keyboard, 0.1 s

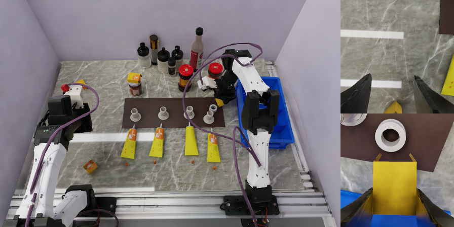R 237 883 632, -28 96 -6, -19 1 98, 42. L -321 769 443, -3 69 73, 100 -1 5, 48. Camera 957, 0 85 53, 100 0 0

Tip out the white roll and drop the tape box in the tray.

R> x42 L> x1
